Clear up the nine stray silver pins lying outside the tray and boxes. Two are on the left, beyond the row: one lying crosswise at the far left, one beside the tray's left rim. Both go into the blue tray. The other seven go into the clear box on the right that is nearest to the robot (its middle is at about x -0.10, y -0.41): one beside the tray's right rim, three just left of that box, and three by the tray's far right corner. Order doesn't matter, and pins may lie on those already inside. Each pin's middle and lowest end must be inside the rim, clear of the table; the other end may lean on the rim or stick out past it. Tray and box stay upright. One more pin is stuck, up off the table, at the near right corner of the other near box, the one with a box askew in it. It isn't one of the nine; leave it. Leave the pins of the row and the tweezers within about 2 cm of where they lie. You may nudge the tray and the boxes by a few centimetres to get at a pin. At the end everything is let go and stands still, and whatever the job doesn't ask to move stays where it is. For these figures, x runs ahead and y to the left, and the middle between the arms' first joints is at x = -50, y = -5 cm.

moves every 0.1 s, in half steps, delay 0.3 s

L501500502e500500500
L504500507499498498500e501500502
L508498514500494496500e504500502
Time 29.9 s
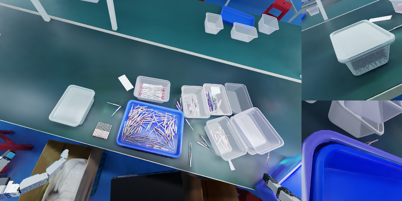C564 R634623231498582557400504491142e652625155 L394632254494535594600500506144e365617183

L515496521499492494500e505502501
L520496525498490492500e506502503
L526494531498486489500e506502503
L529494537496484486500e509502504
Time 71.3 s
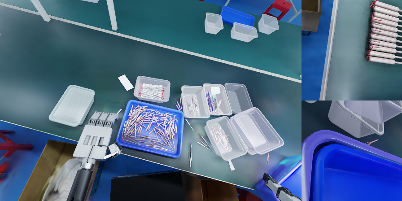C564 R634623231498582557400504491142e652625155 L466651269495600492458506591121e394619194

L521454578503512501492
L525466585504514500491
L524482588504514500481
L525492590503514501485
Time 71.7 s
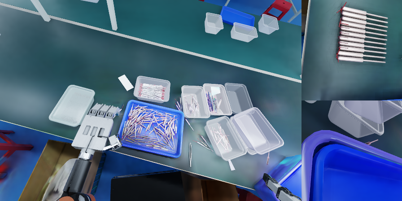C564 R634623231498582557400504491142e652625155 L470643282495600493466505594103e395614202

L512494551501508502500
L501494513
hold
hold
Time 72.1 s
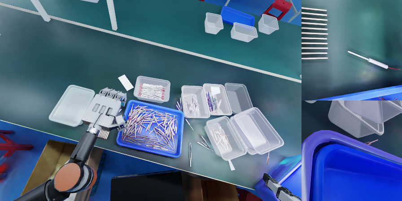C564 R634623231498582557400504491142e652625155 L473641296494600495473503596082e397609208

hold
L481504479498500501527
L460508456498500501527
L452512447496500500521
L452514447496500500510
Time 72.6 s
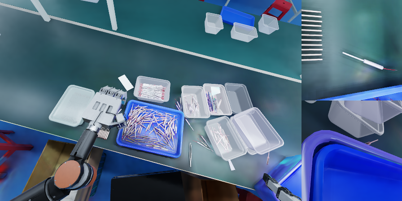C564 R634623231498582557400504491142e652625155 L471641293494600495473503596101e393609207

L455516448496500500505
L455518448494500501500
L457526451
L460536456497502502500
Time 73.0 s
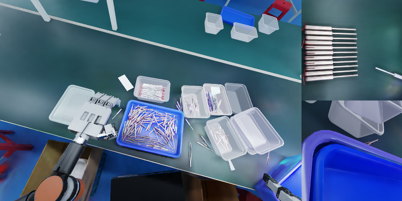C564 R634623231498582557400504491142e652625155 L461644281494599492473506596115e382611201

L476536475
L493528492
L499518498e497498502
L500512500e496494505
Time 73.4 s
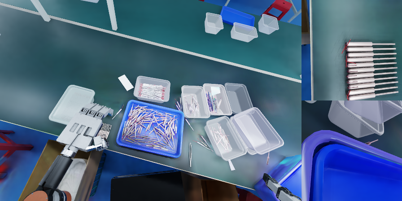C564 R634623231498582557400504491142e652625155 L455651274493599490474508596116e376611197

L502506499
L506502494
L525500487
L543498482
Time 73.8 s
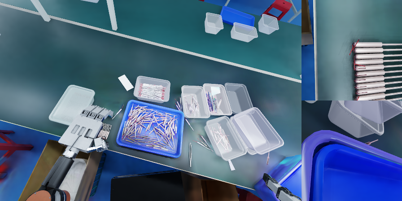C564 R634623231498582557400504491142e652625155 L455653274492599489474508596116e377612196

L532498488
L518500494
L507500496
hold
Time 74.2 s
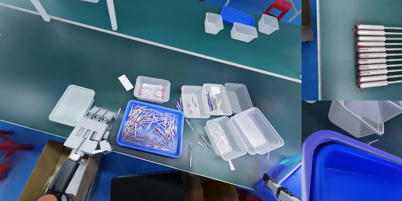C564 R634623231498582557400504491142e652625155 L461652272493599489474508596116e379613196

L500498500
L500496500
L497486502e490486515
L492478502e486480520
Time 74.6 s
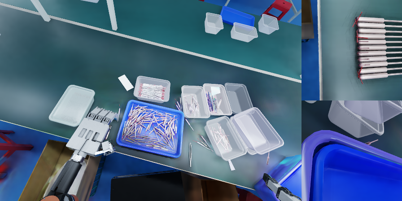C564 R634623231498582557400504491142e652625155 L462652271493599489474508596116e380613197

L510462529502500499495
L528450555503500498495
L540456572506500499488
L546470577506498499492
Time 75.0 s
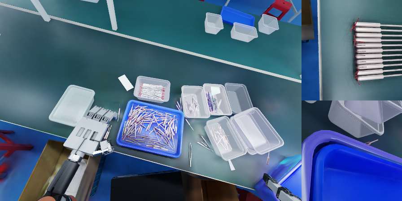C564 R634623231498582557400504491142e652625155 L463646275493599490474508596114e383610202

L547484579506498499485
L545494580506500499484
L525498546
L506496510
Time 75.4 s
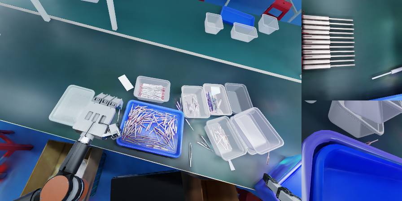C564 R634623231498582557400504491142e652625155 L471642290494600494473504596090e391608208

hold
hold
hold
L475506473493502500540
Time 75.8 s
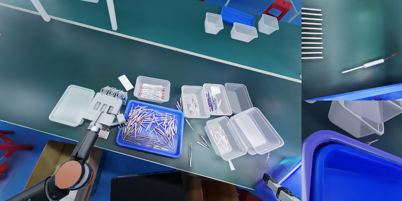C564 R634623231498582557400504491142e652625155 L474641295494600495473503596082e394607210

L449514449486506499540
L445530447484508500527
L451542452484506500512
L473536470491502501506
L491526485
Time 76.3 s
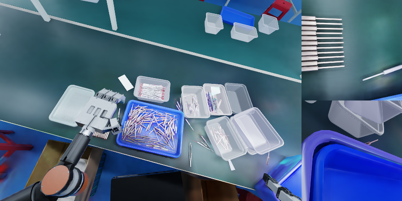C564 R634623231498582557400504491142e652625155 L465646286494599486477513597127e387606208

L499518487
L500512484
L499508482
L499506482
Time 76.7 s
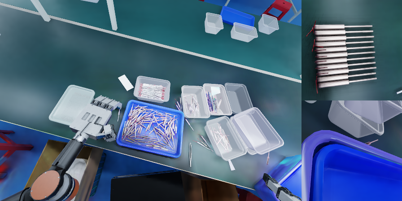C564 R634623231498582557400504491142e652625155 L463650282494598483478515596130e382607206

L499508479
L500510477
L498510469502502499500
L496508458505504497500
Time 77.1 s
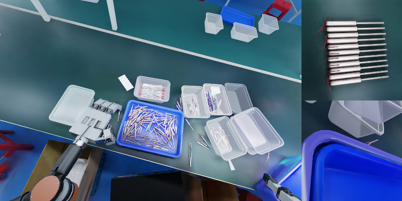C564 R634623231498582557400504491142e652625155 L462652278494598484478515596133e380609202

L493508453503504498495
L493506453502504499500
L494502450499504503500
L494502447497504506505
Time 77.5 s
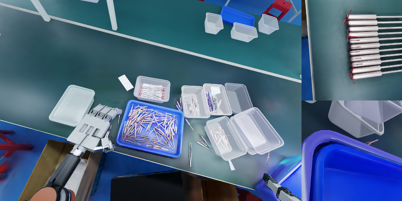C564 R634623231498582557400504491142e652625155 L462653271495599486480512597132e377611198

L497500464498502504500e490490506
L499502479499502503500e493488511
L499498491
L501496497
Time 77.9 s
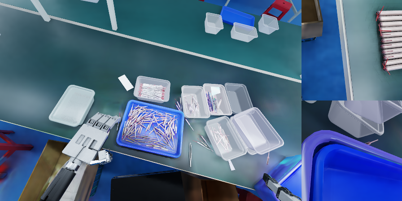C564 R634623231498582557400504491142e652625155 L461653262492599486481513597134e374611196

L502484499
L500472500
L512464532503490501488e528484539
L524460565505482504488e560488555
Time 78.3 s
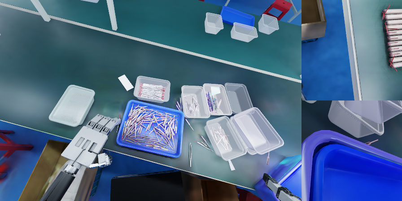C564 R634623231498582557400504491142e652625155 L461650261491599486482512598131e376609199

L536470581508480505484
L538486587509478504484
L537502585509478504468
L536510584508478505474
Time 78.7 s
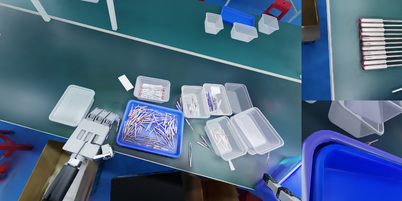C564 R634623231498582557400504491142e652625155 L466645275489599489469508595102e387608206

L520508546504488502500
L507500512500498500505
hold
hold
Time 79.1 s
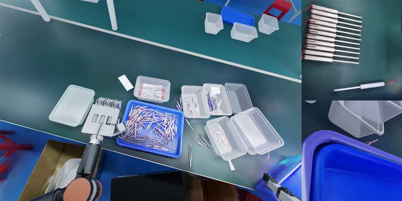C564 R634623231498582557400504491142e652625155 L471646287488599492458503591068e400609210

hold
hold
L500488477489500509540
L500478453477498520540
L507486449473500521529
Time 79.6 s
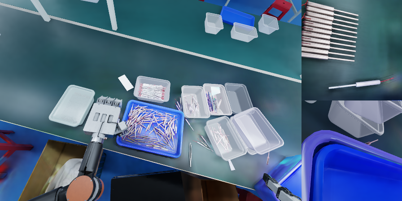C564 R634623231498582557400504491142e652625155 L471646288488599491458503591069e403608210

L510502450473500518513
L506514471486500508507e534516482
L504520491e516528472
L500522488
